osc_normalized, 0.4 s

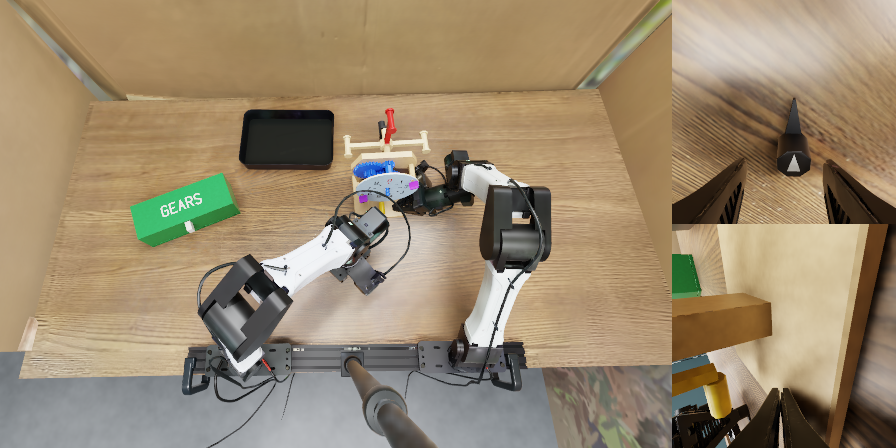R 379 -126 24, -3 83 -55, 2 -55 -83, 0. L 222 16 34, 1 0 -100, -69 72 0, 47. Camera 33 34 893, 33 1 -94, -1 -100 -1

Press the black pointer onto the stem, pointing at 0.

[0.002, 0.000, -0.001, 0.000, -0.005, 0.000, 0.99, 0.003, -0.002, -0.056, 0.000, 0.000, 0.000, -0.08]
